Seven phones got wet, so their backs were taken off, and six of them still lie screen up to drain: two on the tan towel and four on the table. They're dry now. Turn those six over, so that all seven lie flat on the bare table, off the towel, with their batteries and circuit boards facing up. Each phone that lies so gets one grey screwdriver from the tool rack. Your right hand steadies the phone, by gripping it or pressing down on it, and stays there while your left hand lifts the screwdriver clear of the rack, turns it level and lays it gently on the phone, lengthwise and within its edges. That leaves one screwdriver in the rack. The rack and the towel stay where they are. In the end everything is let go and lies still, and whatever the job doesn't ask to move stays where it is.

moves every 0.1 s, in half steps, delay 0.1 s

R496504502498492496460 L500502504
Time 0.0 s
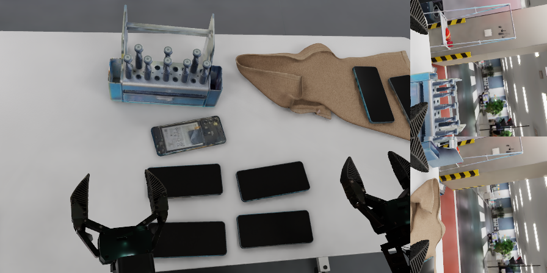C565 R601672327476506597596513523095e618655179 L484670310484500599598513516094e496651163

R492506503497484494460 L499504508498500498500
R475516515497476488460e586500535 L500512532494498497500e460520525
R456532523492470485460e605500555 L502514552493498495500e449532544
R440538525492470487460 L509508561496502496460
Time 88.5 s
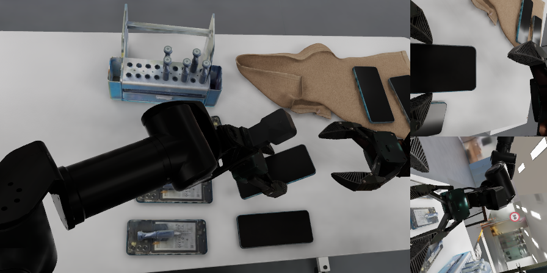C565 R575676320400502495496533594094e659639248 L569702321576564511525487404074e458630265

R496498504495502513500 L479440508500492460490
R495496507495502513500 L479442508498492462490
R495496507495502513500 L481440510498492462490
R493494509496502515500 L482438516500492462490
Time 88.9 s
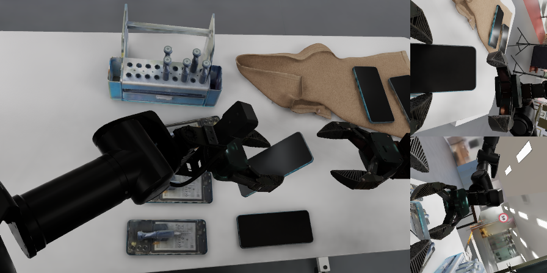C565 R574675321400493497494536593094e656642248 L566690322590541514525478406074e450633256

R491494509496502517500 L482442516498492462490
R489496509494502517500 L484442518498490462490
R489494509494504517500 L488442517498490462490
R487492509494504517500 L492444517498490464490
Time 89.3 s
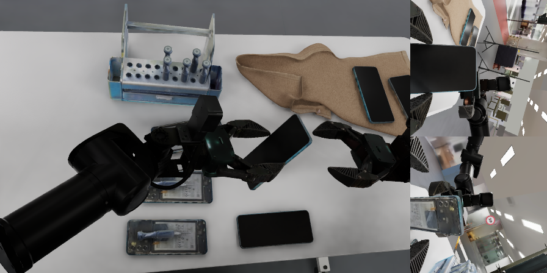C565 R572674323402481499492539592094e651646249 L563678325597515519523470407074e449637250

R487494508496502517500 L494448519498490464490e517536474
R491500505497500510500 L497466512500494478490e516528482
R491498507497502510500 L499472512498494480490
R491492507495502513500 L500462516499492476490
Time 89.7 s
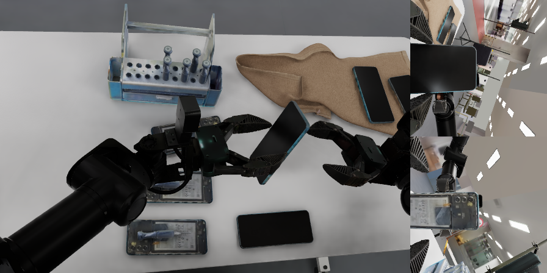C565 R570673324404473501490541591094e646649250 L562671327597497524521464409074e451643246

R489496505495500513500 L502466514499492476490
R494498503499500506500 L501482508500496486490
R494498505499502508500 L501484508500496486490
R494496505497502510500 L501478510500494482490
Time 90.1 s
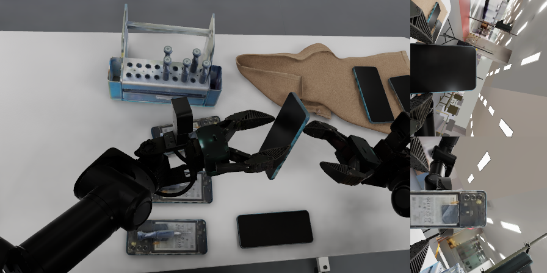C565 R568672325406466503487542590094e642651251 L563666329595485528520461410074e454646245

R490498503495500511500 L503480508498494482490
R492498503497500510500 L501482508500494482490
R496498502499502506500 L499484508501496488490
R494496505495502513500 L501486506498492480490
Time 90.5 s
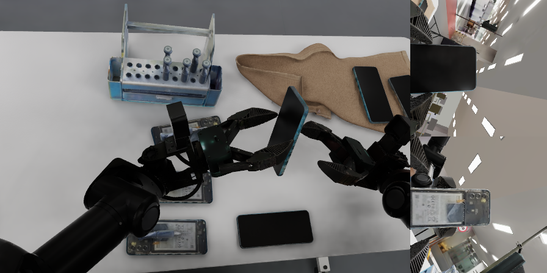C565 R567672325408460504485544589094e638653251 L563664329592475531518457411074e459651243

R492496503492502521500 L499480510498488468490
R490500501493502513500 L502492502500492478490
L500500502499496494490
R504498502 L495494507
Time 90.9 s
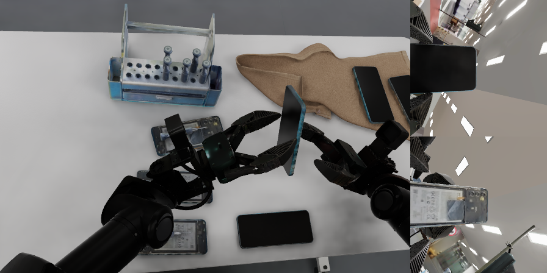C565 R566672325412453507482546587094e635654251 L564662330586463536517454413074e464654241

L497494506
L496492504
L496494504
L498494502
L500496502
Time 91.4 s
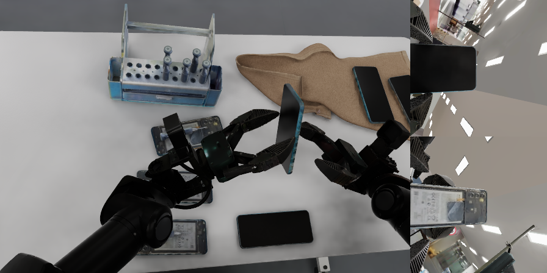C565 R566672325412453507482546587094e635654251 L563662330586463536517454413074e464654241

L500496502
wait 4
R490502497
R479504496
R475504495498498500500
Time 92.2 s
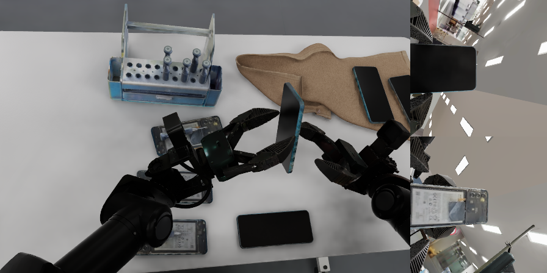C565 R565672326412453508483546587094e635654251 L563662330585463536517454413074e464654241

R475502493
R485502494
R485502494
R481504494
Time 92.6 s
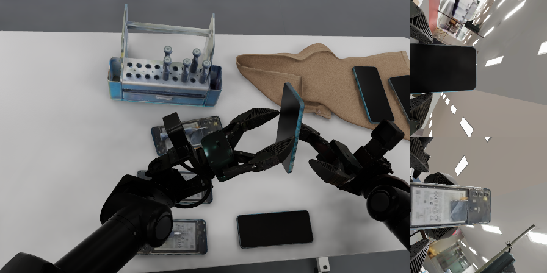C565 R562672325412453507482547587094e634655251 L563662330585463536517454413074e464654241

R479502492
R481502494
R487502495500498500461
R492502497500498500461
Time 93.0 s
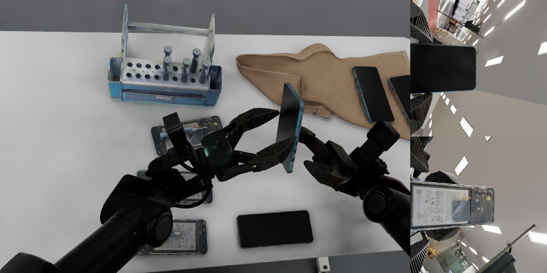C565 R560672324412453507482547587091e633655251 L563662330585463536517454413074e464654241

R494500497500500500465
R494500499500500500479
R494500499500498500482
R496500498500498500482
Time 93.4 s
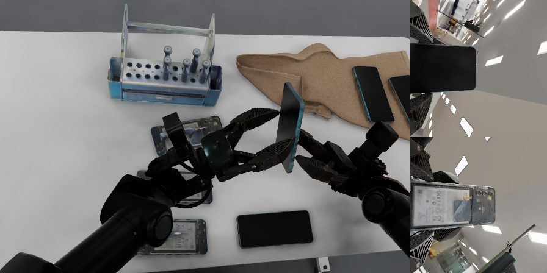C565 R560673324412452507482547587074e633655250 L563662330585463536517454413074e464654241

R496500498500500500482
R496500498
R496500498
hold
hold
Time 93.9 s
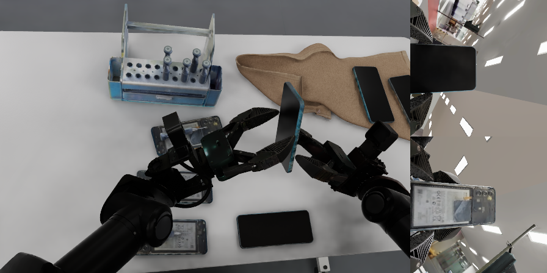C565 R560672324412452507482547587074e633655251 L563662331585463536517454413074e464654241

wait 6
L500500498500502500521
L500500498500502500521
L498502498500500500518
L496502498500500500510
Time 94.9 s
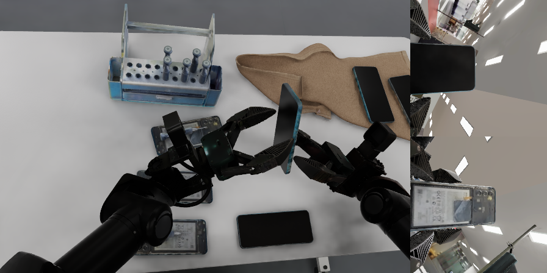C565 R559673324412453507482547586074e633655250 L563661331586462536517455412091e463654241

R519498504 L483504496
R533498508 L473504493
R535502510505500487490 L465506496493492511500
R527504511511500473490 L464506498488484519500
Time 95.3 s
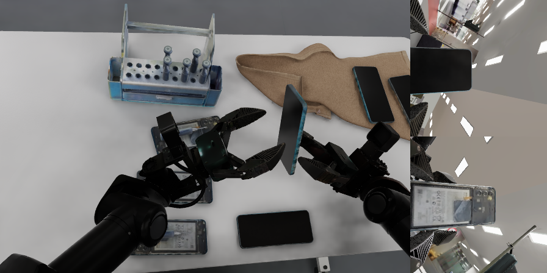C565 R563674324411455506483547587074e636654251 L559662331585466539521453414095e459652239

R523508508514498466490 L460506500489480523500
R521514504516496466490 L460508504489480523500
R519522506516496464490 L457512513487478524460
R519526508514498464490 L454514517487478526460
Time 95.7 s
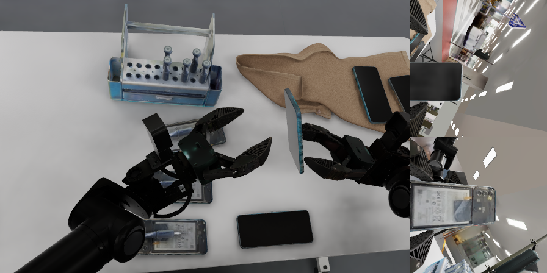C565 R566678325402479501492541591074e644649251 L550664334582485556543451424091e447646234

R519532510514496464490 L452516521489478525460
R517536512514496462490 L447516528489476525460
R514536521514496464490 L445520530491476525466
R516536520514496464490 L443522532491478525476e481482490
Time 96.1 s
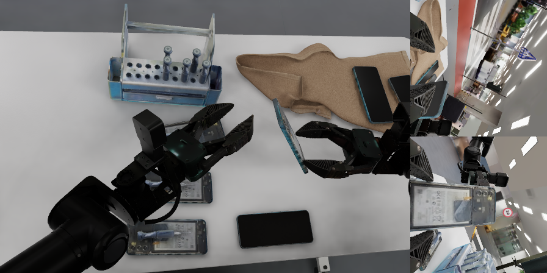C565 R569686327400506497499533594074e650644254 L539669340571506570565455438039e440640232

R510522515508498479490 L468514518494488515487e491494491
R512520517508496481490 L466514518495486513495
R513536523511496471490 L452534523492478521500
R511524523510498479490 L464524516494486515500
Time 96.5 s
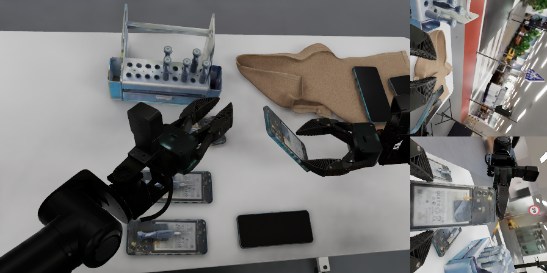C565 R571693331403525496503526596074e651640257 L529674345559519579578462451027e438638231

R511522523510496479490 L466520516496486515500
R513536529511496471490 L448530524492478521500
R509522525508498479490 L464522516494486515500
R509522527508498479490 L464522518496484515500
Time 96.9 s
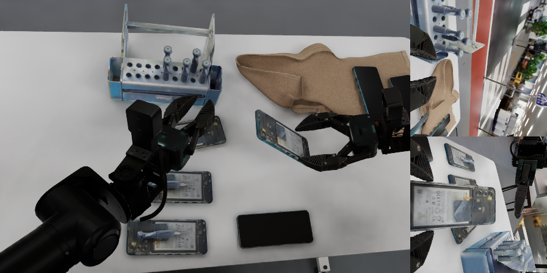C565 R573698335409540496504520598074e650638261 L522679348547528583587469461026e437637231

R514538533511496469490 L450534524492476521500
R507522525508496479490 L470522515496486515500
R505520528508496479490 L472522515496484515500
R511534529509496473490 L460532519492478519500
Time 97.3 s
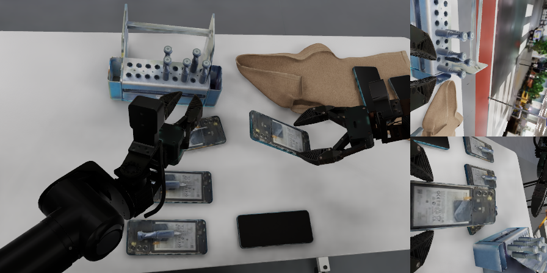C565 R576706339418557496504514599074e648636265 L513684353530536588595479476026e438637233

R505520526508496481490 L475522513493486513500
R504518522508496481490 L477516513495486513500
R510526521508496477490 L475520513496482515500
R504520520508496481490 L483518512495484513500
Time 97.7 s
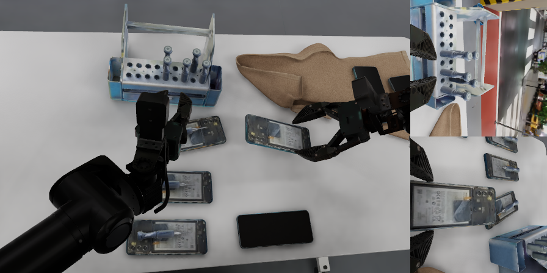C565 R578712343428570497503508600074e646634268 L508688355515542589599488489026e441639236

R500510514507498487490 L489512507497490508500
R503512508505498489490 L493508509497492506500
R501512508505496489490e492504503 L491508509497490508500
R501512508505498487490 L495504509497490508500e519516508
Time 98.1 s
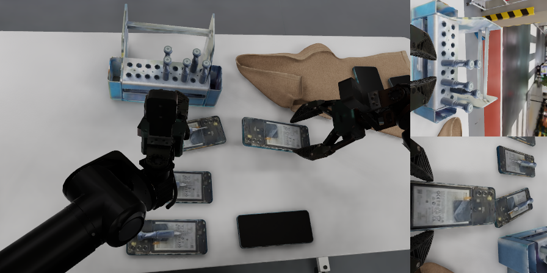C565 R578715345436576498501503600074e644633270 L506690357505545589600494497026e444641239

R499508506505498489490 L497506506497492506500e519514508
R500510504505496489490 L495506507499490506500
R503512506505498489490 L491508507497490508500
R499504506503498494490 L499504506498496504500
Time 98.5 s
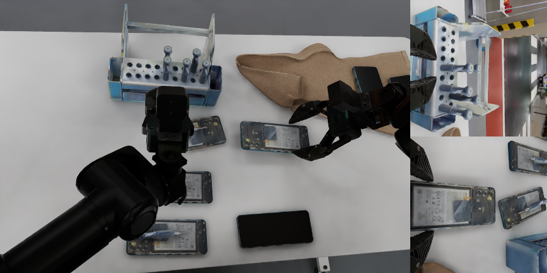C565 R578718346442581500500500600074e643634270 L505691359496547588600499504026e448643241

R498500504
R501496506 L498504498
R502498504
R502498504
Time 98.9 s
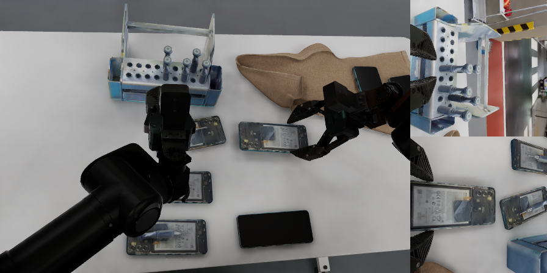C565 R578718346443582499499500600074e643634271 L505691359496547588600500505026e449644242

R502498504
R502498504
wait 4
R500504500500500498490 L498506518
R500510500500500496490 L498512534
R498512500499500494490 L496510539498498500500
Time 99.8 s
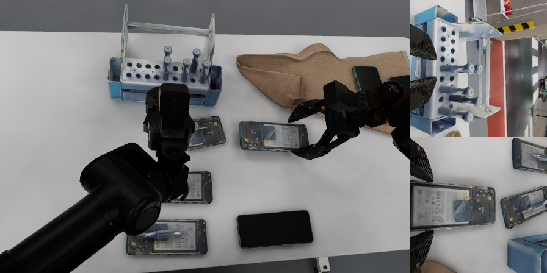C565 R578719346444583499499500600074e642634271 L505693362496547588600499505026e450644243

R500510500 L497506530
R500506500 L499502526
R502508500500502498490 L498500522
R500508500 L498498518
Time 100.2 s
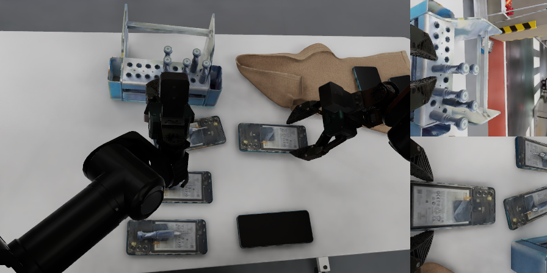C565 R578721347445584499499500600074e641634272 L504694367496548588600500505026e453644246

R498508498500500498490 L498496518
R498508498 L498498518
R500506500500500498490 L500496514
R502506500 L499496508
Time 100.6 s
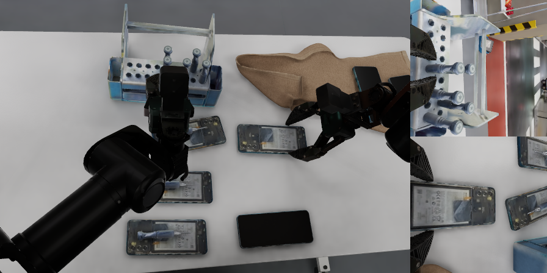C565 R578722346446584499499500600074e641634272 L504694369496548588600500505026e454644247

R500508500 L499496506
R502508500 L498496504500500500474
R502506500 L500496504500500500474
R502504500 L500494504502500500482
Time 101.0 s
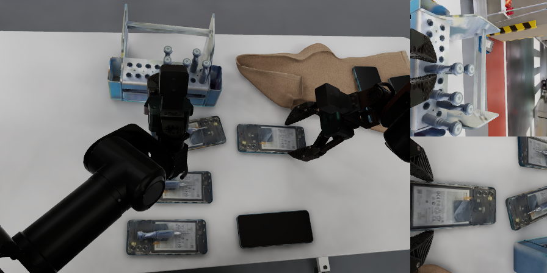C565 R578722347446584499499500600074e640634272 L504694370496548588600500505013e454644248

R502504498 L500496504502500500488
R502504500 L500496502500500500488
R502504500 L500496502500500500488
L500496502
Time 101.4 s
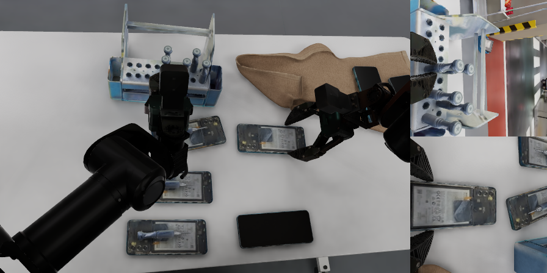C565 R578722347447584499499500600074e640634272 L504694370496548588600500505013e454644248

hold
hold
L500480502
R502504500 L500464502
L500442502
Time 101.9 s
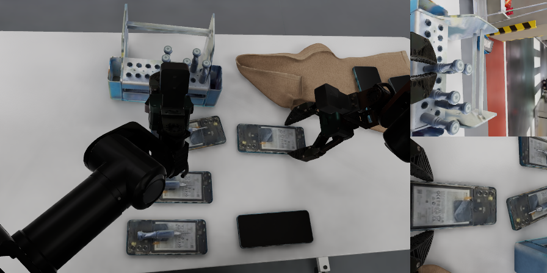C565 R578723347447585499499500600074e640634272 L504691370496548588600500505013e453643249

L500430500
L500450500
L498470484493494491490
L496484464484488480490
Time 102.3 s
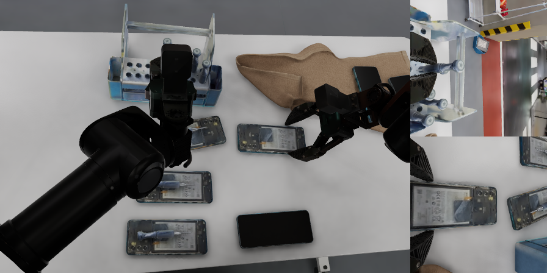C565 R578723347447585499499500600074e640634272 L504680369495550587600497507013e451640249

L502490464481486474490
L506504467479484472490
L521516472477482472490
L534520476479482472490e536530502
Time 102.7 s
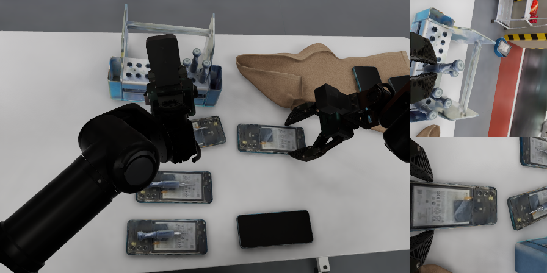C565 R578723347447585499499500600074e640634272 L505679363496563578596480521013e452642249

L546528479479482472490e549536503
L552538476479480470490
L560538477479482472490
L564540477479482474490
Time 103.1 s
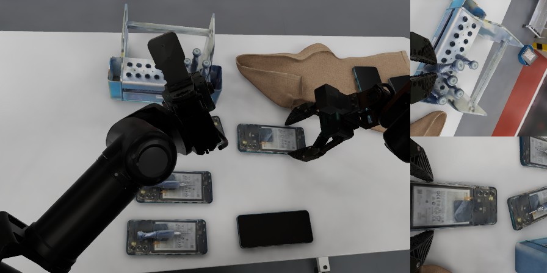C565 R578723347447585499499500600074e640634272 L515684359500573568586465538013e461647250

L543528485486488483490
L544528483488490483490
L552534482484486480490
L554532482486490481490
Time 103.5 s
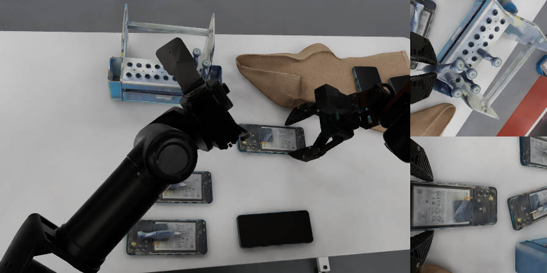C565 R578723347447585499499500600074e640634272 L526689357505579561576457550013e470652251

L550532482486488483490
L556534482484484480490
L556532482486488481490
L552532482486488481490e527504505
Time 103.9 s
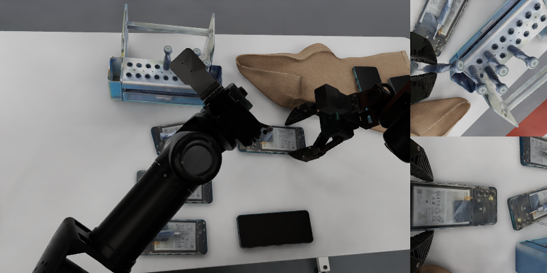C565 R578723347447585499499500600074e640634272 L537694354510583554564453560013e479654251

L558536481483484478490e527500509
L553528484488490483490
L555528484486490483490
L559536483483484478490
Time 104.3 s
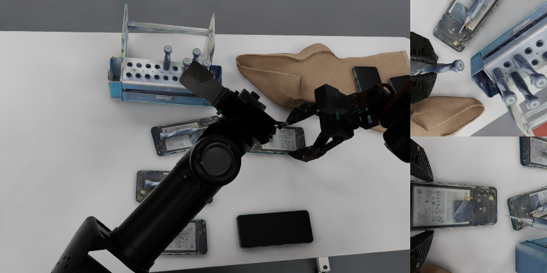C565 R578723347447585499499500600074e640634272 L546699352517586548551451571013e485655252

L549530485488490481490e517498506
L542532483486488481490e509494509
L547534489484484480490
L543526487488490485490
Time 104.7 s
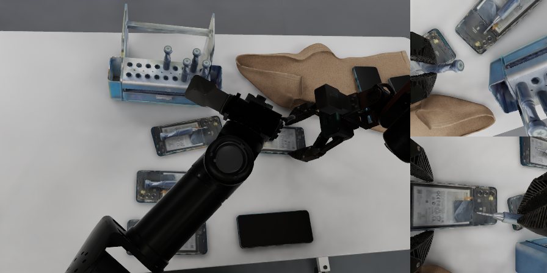C565 R578723347447585499499500600074e640634272 L557704350526587541535452581013e490655253

L533526486488490483490
L531530489486486479490e505496506
L529528487488488483490e497492510
L517522494491490487490
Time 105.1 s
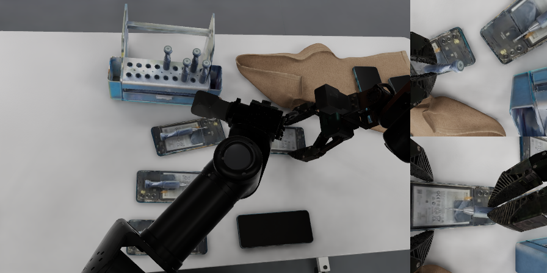C565 R578723347447585499499500600074e640634272 L564709348534587536521455587013e495655253

L517522494490490485490
L517522492488490485490
L513522491491492489490e493494507
L509518495493490489490e485492510
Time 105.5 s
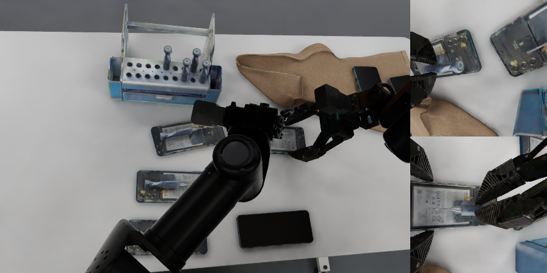C565 R578723347447585499499500600074e640634272 L567712347541585533510460591013e496655254

L504518496493492491490
L506518495491492487490
L504518496491492487490
L503516494493494491490e487496506
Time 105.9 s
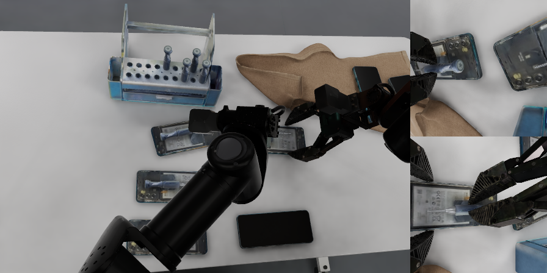C565 R578723347447585499499500600074e640634272 L568715348546583532501464593013e494654255

L503510494498498496490e485494508
L498506498
hold
L502502496
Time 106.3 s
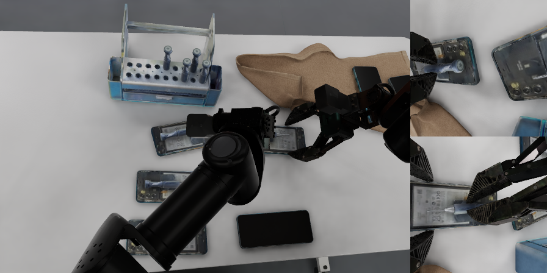C565 R578723347447585499499500600074e640634272 L568716347547583531499465594013e493654255

L502502496
L504502496
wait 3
L500504500498498498490
L500508500
L498506502500498500515
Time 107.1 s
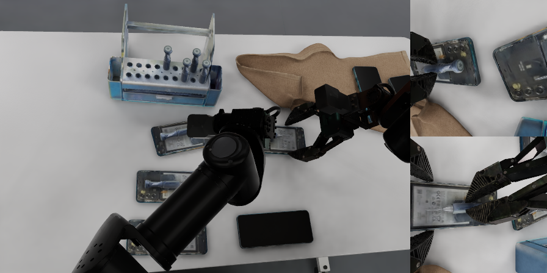C565 R578723347447585499499500600074e640634272 L568716347547583531498466594013e493653256

L501500506500498500515
L500500504498498500512e488488515
L500500504500500500506e488488515
L494498505
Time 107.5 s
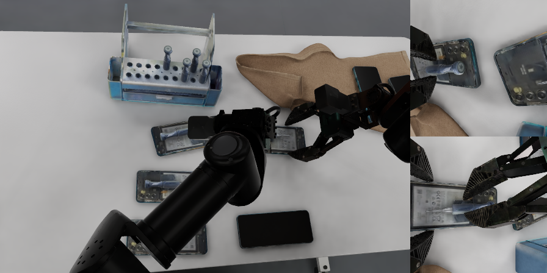C565 R578723347447585499499500600074e640634272 L568717348547583531497466594025e492653256

hold
hold
hold
hold
R500500500500500500521 L494476497
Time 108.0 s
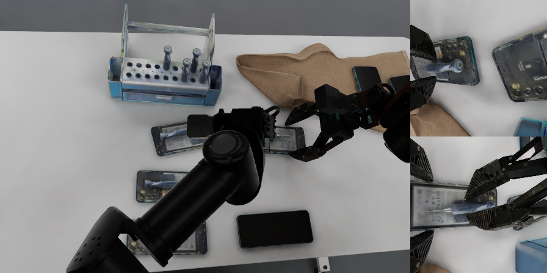C565 R578723347447585499499500600074e640634272 L568716348547583531498466594026e491652257

R500500500500500500521 L485452492
R500500500500500500518 L489454493508510503500
R500500500500500500510 L496468496517520506500
R508480499 L499482492521528512540e457486509
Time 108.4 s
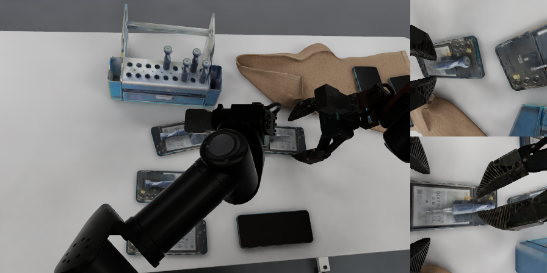C565 R578723347447585499499500600094e641634272 L566709346547582533505461592026e486652257

R516460500 L501484490523532511540e455482511
R514458502501500506500 L502486486522532514540
R507464505499502512500 L502492482520532514540
R504470500496502515500 L506494477521534512530
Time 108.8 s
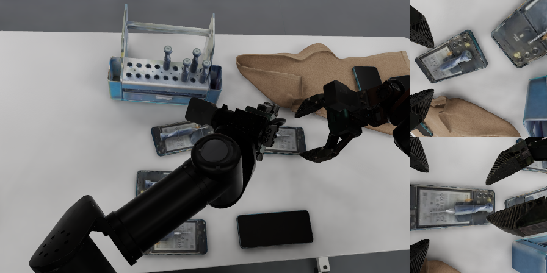C565 R580717346444583499499501600094e644633271 L567706343547581534530449581074e478649258

R506472495494502517500 L502498478521532512519
R508470495496504517500 L503500473520532514508
R508470495496504517500 L507500471520534514500
R501470492494502517500 L505502471518534514500
